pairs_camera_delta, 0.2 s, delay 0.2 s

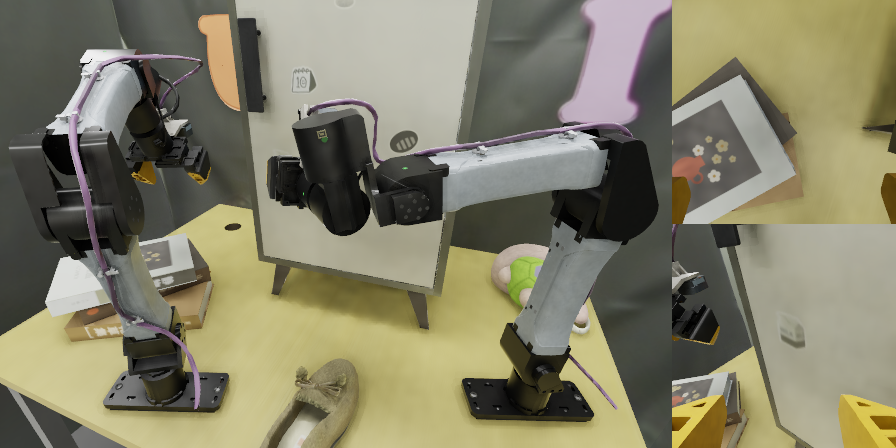R -56 -84 543, -36 -38 85, 93 -4 38, 52. L -330 -95 730, 3 57 82, 100 0 -4, 93. Camera 561, 0 -89 -46

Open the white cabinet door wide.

R: position x=-48 y=-86 z=-7 rotation rx=+10.9 ry=+8.4 rz=+4.8 grip=-1
